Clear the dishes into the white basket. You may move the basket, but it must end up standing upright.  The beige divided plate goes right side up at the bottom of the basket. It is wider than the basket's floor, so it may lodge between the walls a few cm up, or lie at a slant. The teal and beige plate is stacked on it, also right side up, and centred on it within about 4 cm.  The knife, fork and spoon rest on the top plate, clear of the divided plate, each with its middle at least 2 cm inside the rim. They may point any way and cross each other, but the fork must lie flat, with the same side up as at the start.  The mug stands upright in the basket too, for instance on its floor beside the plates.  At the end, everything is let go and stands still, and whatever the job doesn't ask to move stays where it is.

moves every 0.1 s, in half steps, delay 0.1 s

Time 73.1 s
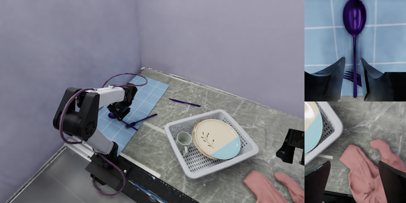C547 R617620296522576562595499468086 L449666372453583529554502584027

hold
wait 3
L501508502
L499518503499498498500
L499530503
L499540503
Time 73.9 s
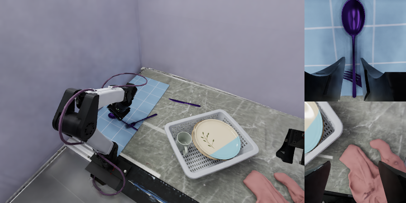C547 R617620296522576562595499468086 L449667372453583530554500584027

L501544502
L502546503
L503540505
L503534505
L503526505
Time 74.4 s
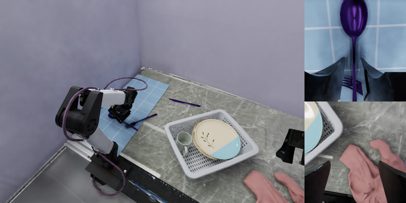C547 R617620296522576562595499468086 L449673372453583529554501584027

L502520503
L501516502
L501516497
L500514496496498500472
L499514494494498501472
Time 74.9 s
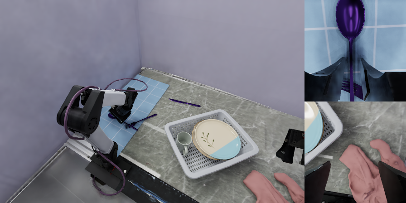C547 R617620296522576562595499468086 L449674373453583531554499584017

L500514496494498501483
L499514494494500501500
L499514494494500501500
L499514494494500501500
L499500494494498501496
L499486494494498501496
L499462494494498501496
L500438496
L503426501
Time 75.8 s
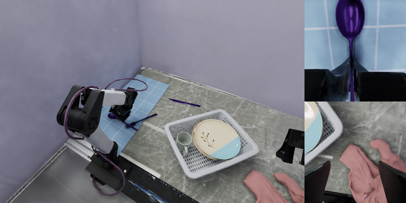C547 R617620296522576562595499468086 L449672372452583528554503584005

L502422503
L502444499
L500466496
L500480496
L500482500
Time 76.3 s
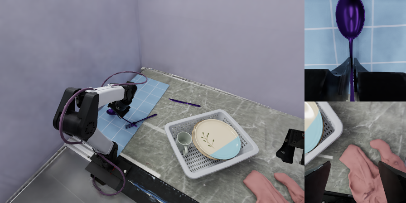C547 R617620296522576562595499468086 L449665372452583529554502584005

L503482505
L504482507
L504484507
L503488505
L501494502
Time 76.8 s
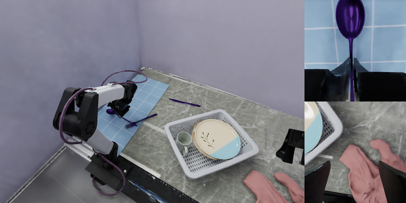C547 R617620296522576562595499468086 L449663373452583528553502585005

hold
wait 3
L523490492500510500496
L544478484500518500496
L563468473500526500496
L575462466500530500496
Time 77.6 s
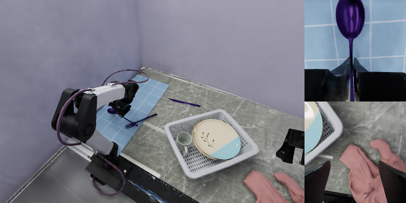C547 R617620296522576562595499468086 L453661372454583531557501582005

L570464462498528501496
L568464459498528504496
L566466458496526505496
L566464458496528505496
L544474468497518506496
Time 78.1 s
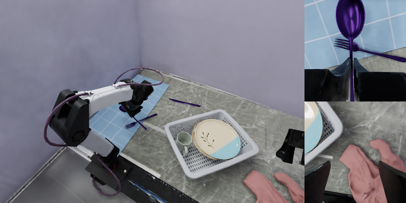C547 R617620296522576562595499468086 L469653366464583542574498567005

L544478468497518506496
L548480468496520509496
L564476466496528509496
L548484475497522511496
L547488478497522511496
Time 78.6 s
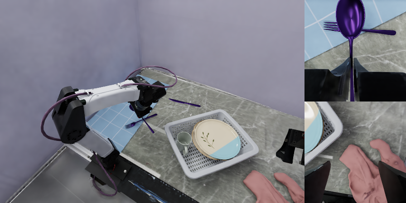C547 R617620296522576562595499468086 L482645361473584548584497554005

L549490477497524511496
L568484475499530510496
L552490482499522510496
L550492483500524512496
L553492484500526512496
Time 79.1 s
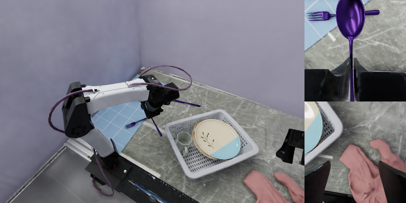C547 R617620296522576562595499468086 L495641356481584551592496540005

L570488478500532512496
L554494485500526512496
L554494485501528513496
L555494483502530515496
L573488479501538513496
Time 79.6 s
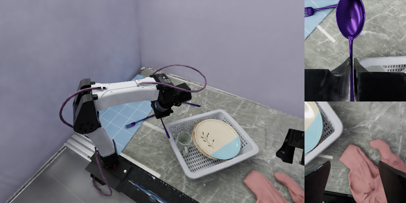C547 R617620296522576562595499468086 L508636353489584554597496525005

L556496484501530513496
L552498486502530515496
L557498483502534515496
L578494479502540512496
L560500484502532512496
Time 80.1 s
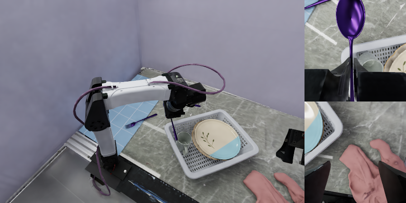C547 R617620296522576562595499468086 L520632350498583556599496510005

L560510484502532512496
L567514485502534512496
L585514479501540511496
L569516484501532511496
L573524483500534509496
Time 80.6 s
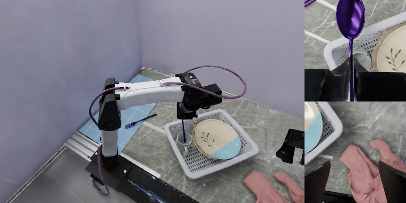C547 R617620296522576562595499468086 L533630346506582556600499492005

L580530482501534506496
L597532477500540504496
L584532477499534503496
L587534475499536503496
L591534478499536503496
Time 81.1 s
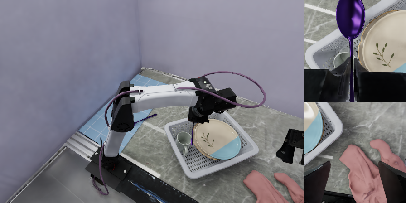C547 R617620296522576562595499468086 L545633344513582556597502475005

L608534475498540501496
L590534476498534501496
L586542474499536503496
L586542474499538503496
L581536477500534500496
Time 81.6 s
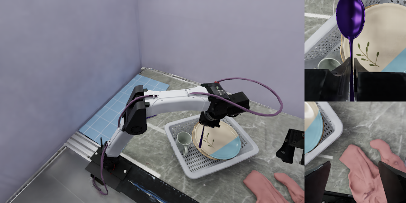C547 R617620296522576562595499468086 L558636342521582553592502460005

L570546478498528501496
L554552481498524501496
L542554485497518499496
L536556486499516498496
L527560487500512500496
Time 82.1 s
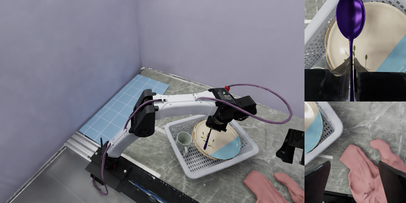C547 R617620296522576562595499468086 L567641340527582550587502450005

L518564487499510503496
L519554489498510501496
L519548489499510498496
L517544490499510498496
L515540489497508499496
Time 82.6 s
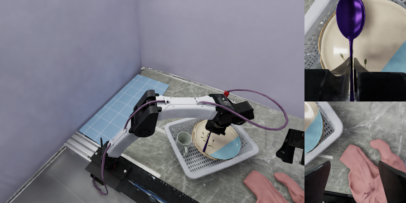C547 R617620296522576562595499468086 L568648340527582550586503449005

L515528489499508498496
L515522489499508498496
L513522490499508498515
L510524490498508501515
L510522490498508501513
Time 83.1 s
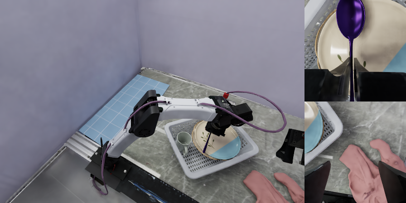C547 R617620296522576562595499468086 L568649340528582550586502449011

L507522489498508501500
L506522490498506501500
L504518491499506503500
L506508494
L504490495
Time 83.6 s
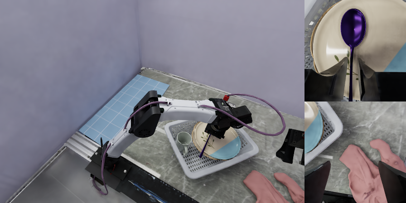C547 R617620296522576562595499468086 L569651339529582549584502446018

L501478497
L500456500
L500436500
L497432502
L488442502500498507500
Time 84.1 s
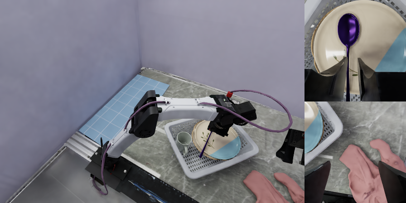C547 R617620296522576562595499468086 L572644338533581548584498445018

L480472502498498513500
L476496502499498514500
L476512502499498514500
L480514502498498513500
L485512502499498510500
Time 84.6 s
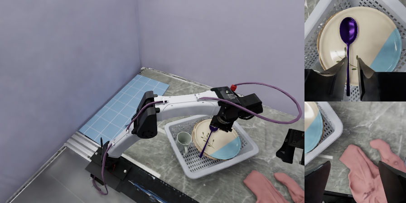C547 R617620296522576562595499468086 L572637338533581548584499445018

L488510502498498508500
L490506503
L495500503
L499494503
L502494503
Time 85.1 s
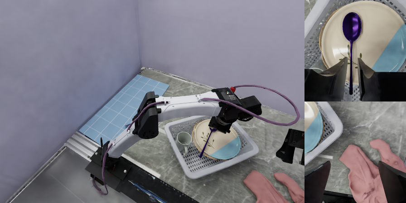C547 R617620296522576562595499468086 L570639338529583548584502445018

L502496503
hold
hold
hold
L478500510501502497511
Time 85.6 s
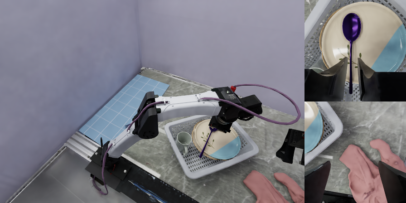C547 R617620296522576562595499468086 L570638338530583548584502445018

L456498520502502496511
L431490533504504491508
L431454544507506480500
L438434549508508470500
L445434550510510469500
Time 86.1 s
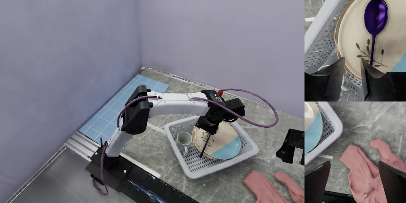C547 R617620296522576562595499468086 L557644341525585547583506445029

L443452546510512473500
L438468545510514478500
L459474533508512482500
L459470533510514481500
L458466535510514481500
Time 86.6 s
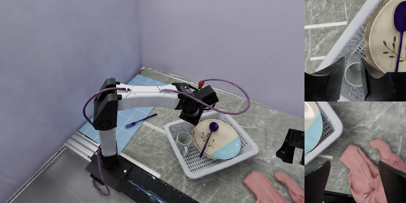C547 R617620296522576562595499468086 L542640350534581549582500443029

L437474538512514484500
L451470535510510485500
L452474532512514484500
L452484532513518486500
L433498536514520488500
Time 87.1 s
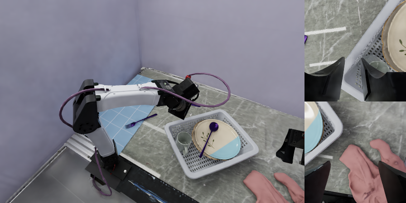C547 R617620296522576562595499468086 L531638356540577550580497440029

L452490530512516489500
L460492527514520488500
L461502525516526488500
L444520527516530491500
L457510525514524492500
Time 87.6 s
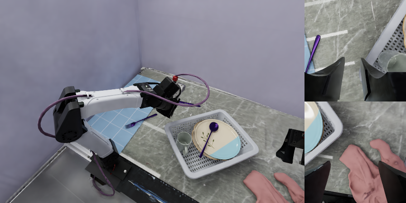C547 R617620296522576562595499468086 L517641361544575549575498434029

L466504524515528489500
L469512522515532489500
L452530521514534492500
L461520520514528492500
L469518518512532493500
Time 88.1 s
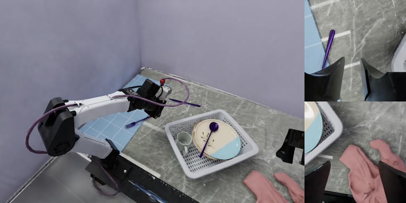C547 R617620296522576562595499468086 L503648366548574547570500428029

L471520519512534493500
L456534520510534497500
L464526514510528497500
L471524510507530496500
L477522508507532496500
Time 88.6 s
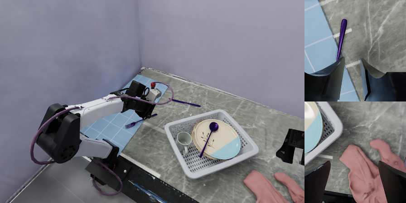C547 R617620296522576562595499468086 L493656370551575541563500422029

L474528510504530495500
L471534510503526498500
L485528502501524497500
L493522500502522496500
L496518500502520496500
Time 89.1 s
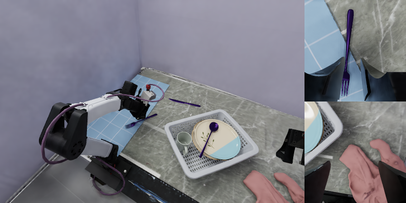C547 R617620296522576562595499468086 L486660372554576536555500417029

L495518499502518496500
L494518497500516496500
L495518496500514496500
L494518494498514497500
L496518493498514497500
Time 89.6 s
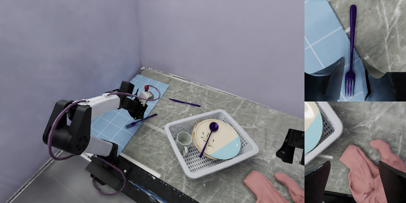C547 R617620296522576562595499468086 L483663374555576533551500414029

L498514492498512497500
L503510489499510494500
L506508487499510494500
L506506487499510494500
L506508487497508495500
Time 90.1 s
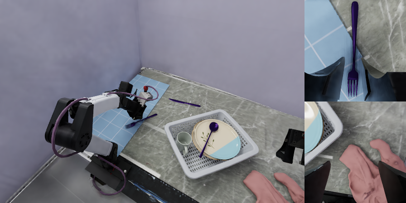C547 R617620296522576562595499468086 L482664375556577532549501413029

L506508487497508495500
L506508487498506497500
L505506493
hold
L502496503
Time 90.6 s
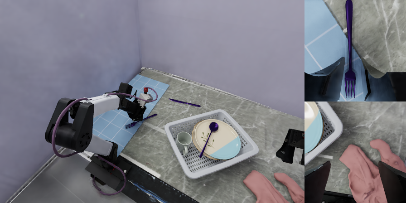C547 R617620296522576562595499468086 L482665373558576529546498411029

L502496503
L500498504
L500498504
L500498504
L500498504
L500498504
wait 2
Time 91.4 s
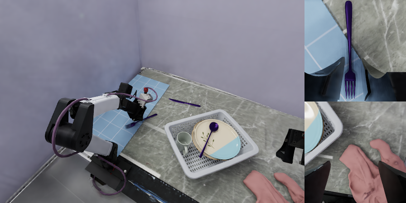C547 R617620296522576562595499468086 L482665373559576529546498411029

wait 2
L491508500
L482516501
L477528500500498500500
L475540496
L485544495
L494542497
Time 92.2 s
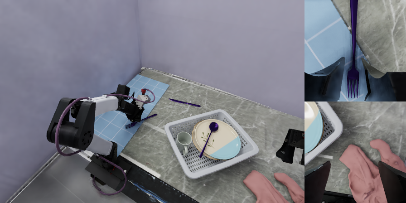C547 R617620296522576562595499468086 L479669373557576530548499412029

L502534499
L504528502
L504516502503502498495
L503512501502502499495
L499514494497500499492
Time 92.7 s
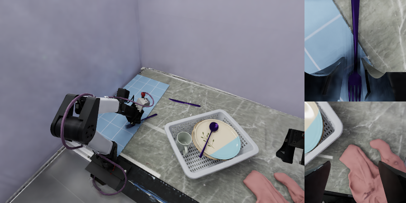C547 R617620296522576562595499468086 L479674374558575531547500412026

L497516490498500501495
L496516489497500502476
L495516487495500503479
L491516489495498503488
L491516489496498505489
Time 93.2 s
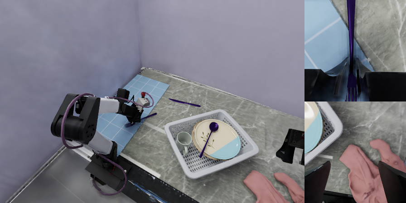C547 R617620296522576562595499468086 L480674374560574531547500412011

L491516489496498505489
L491516489495498503489
L490502487493498504490
L492488486493498504490
L493464488493498504490
L491442489494498506490
